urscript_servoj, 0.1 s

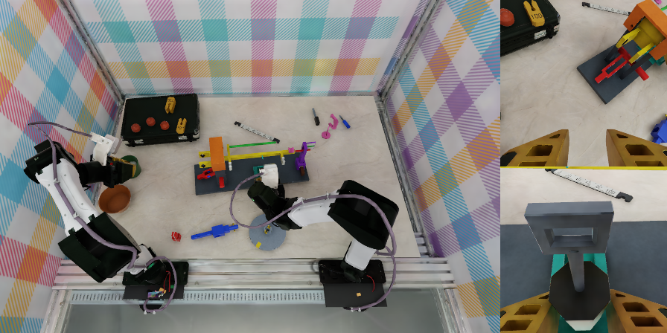R joints 57 98 37 20 42 31, 300 -46 63, 87 10 -49, 12 -99 1, 30. L joints 41 77 74 -81 50 63, 257 355 239, 54 -55 -64, -51 -82 27, 24. Camera -163 1 960, 50 1 -87, -1 -100 -1
servoj([1.0022, 1.7166, 0.6519, 0.3461, 0.7367, 0.5340]) # right
rq_move(174) # right
servoj([0.7080, 1.3453, 1.2879, -1.4198, 0.8762, 1.1027]) # left
rq_move(188) # left

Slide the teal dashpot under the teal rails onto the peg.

servoj([0.9944, 1.7525, 0.6570, 0.4064, 0.7322, 0.5111]) # right
rq_move(255) # right
